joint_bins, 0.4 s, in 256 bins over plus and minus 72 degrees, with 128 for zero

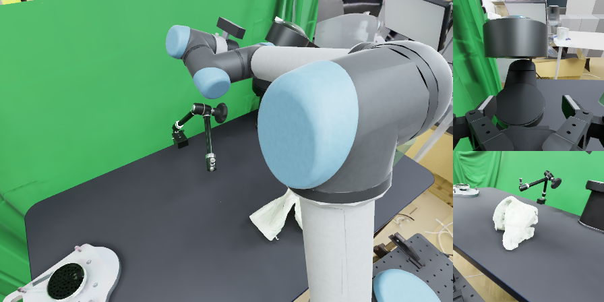R joints -182 -64 85 -128 -154 71, 679 -109 359, 10 -90 -42, -99 -11 0, 85. Camera 57 334 748, 60 -32 -73, -47 -88 0

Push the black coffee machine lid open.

128 128 128 128 128 128 255
